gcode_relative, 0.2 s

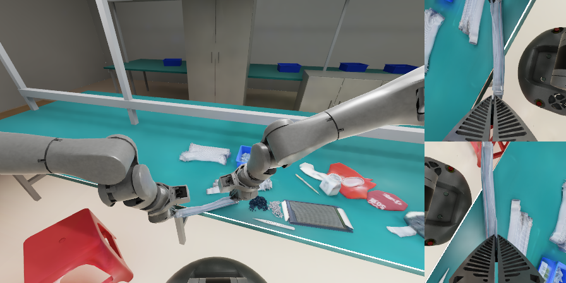R 341 -63 44, 38 17 -91, 88 22 41, 1. L 277 166 43, 44 -7 -90, -88 -22 -42, 1. Base. Camera -116 24 604, 84 -1 -55, -1 -100 0

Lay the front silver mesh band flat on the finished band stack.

T1 G91 G1 X-0.3 Y0.4 Z-3.8 A0.0 B0.0 C0.0 S0.0
T2 G91 G1 X-5.9 Y0.9 Z-7.9 A0.4 B0.4 C-0.2 S0.0
